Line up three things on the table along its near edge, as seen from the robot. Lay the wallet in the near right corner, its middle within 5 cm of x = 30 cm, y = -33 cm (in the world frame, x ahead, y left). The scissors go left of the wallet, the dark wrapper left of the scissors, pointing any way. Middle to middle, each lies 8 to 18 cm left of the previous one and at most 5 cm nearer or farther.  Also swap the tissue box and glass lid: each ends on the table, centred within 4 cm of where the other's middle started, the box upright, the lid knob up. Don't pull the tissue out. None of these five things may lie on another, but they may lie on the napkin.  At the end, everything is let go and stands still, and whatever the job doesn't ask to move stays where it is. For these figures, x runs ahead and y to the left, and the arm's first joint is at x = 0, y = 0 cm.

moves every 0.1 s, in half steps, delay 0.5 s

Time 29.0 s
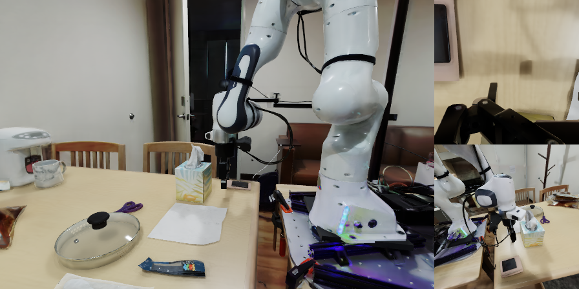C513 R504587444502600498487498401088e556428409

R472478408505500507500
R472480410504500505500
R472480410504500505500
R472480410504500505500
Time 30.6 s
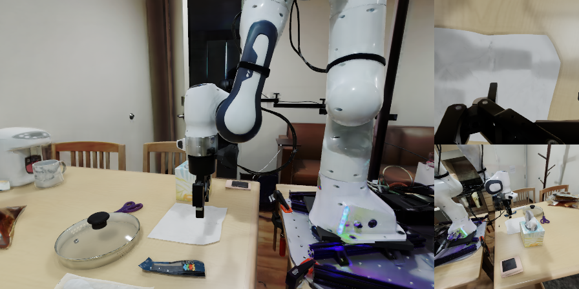C513 R486583390500600500490500401088e554426391

R475496435
R483498457499498498500
R485498465
R487498469
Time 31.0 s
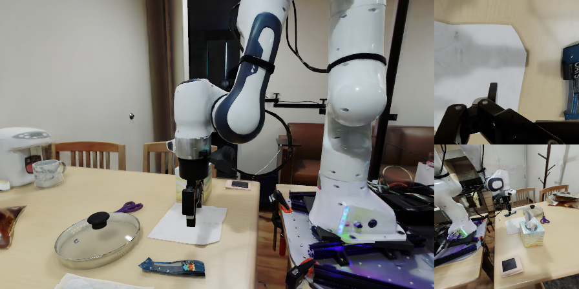C513 R481581377499600500490500400088e552426389

R487496469
R489496470
R490496472
R491496474
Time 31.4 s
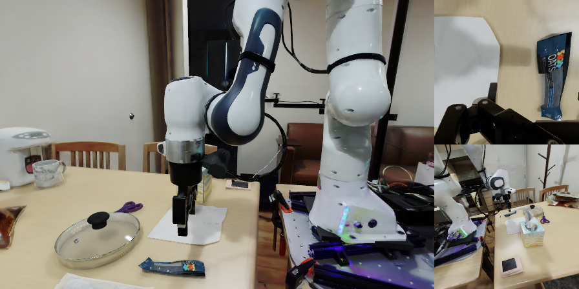C513 R479581369499600500491499400088e550427388

R491496474
R491496476
R495496480
R497496486
